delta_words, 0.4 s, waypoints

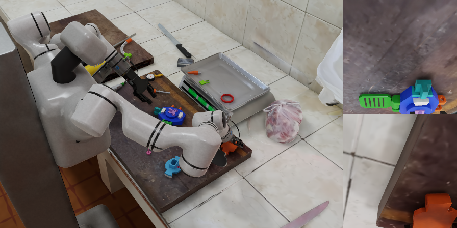R 221 954 879, 34 79 51, -84 1 54, 59. L -78 894 1050, 66 71 -26, 37 -1 93, 38. Camera 1010, 0 68 73, 100 0 0

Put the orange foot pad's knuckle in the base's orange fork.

R right 1 down 1 away 2 tipaway 0 close 22 L right 0 tipaway 0 close 1
